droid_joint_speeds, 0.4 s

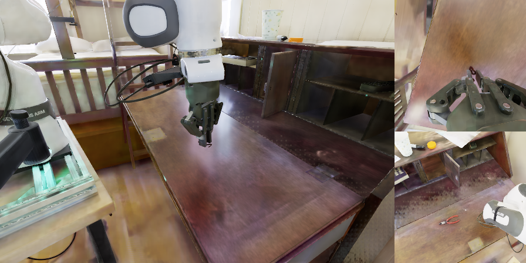R joints -63 9 14 -143 4 156 27, 324 -367 47, 8 -1 -100, 98 18 8, 16. Camera 35 -673 296, 57 67 -47, 76 -65 0

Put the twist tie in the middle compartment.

[0.13, 0.09, 0.07, 0.10, 0.02, 0.05, 0.19, 1.00]
